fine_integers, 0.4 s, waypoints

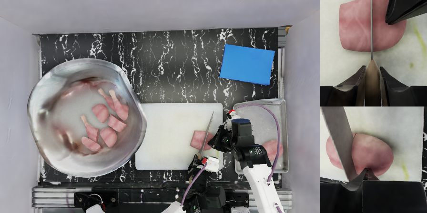R 285 -217 56, 8 30 -95, -30 -90 -31, 0. L 213 -164 49, 71 -22 -66, -30 -95 -1, 20. Camera 455 0 852, -2 1 -100, 0 -100 -1
28510,-21668,5640,-27924,4508,-463,0,21318,-16432,4865,27288,-4256,12284,1997

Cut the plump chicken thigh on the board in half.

28348,-21773,4848,-28130,4557,-435,0,21824,-16236,3828,27449,-4265,12080,0
